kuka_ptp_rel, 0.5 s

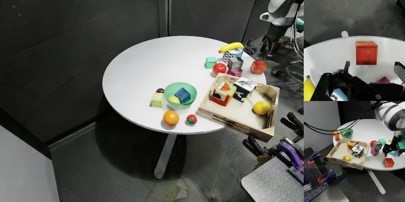R joints -26 37 -2 -103 3 140 -79, 578 -306 105, 0 0 -100, -76 64 0, 88. Camera 180 537 559, 65 -26 -72, -45 -89 -8

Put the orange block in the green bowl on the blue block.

PTP_REL {A1 -0.63, A2 -0.01, A3 0.68, A4 0.09, A5 -0.62, A6 -0.09, A7 0.35}
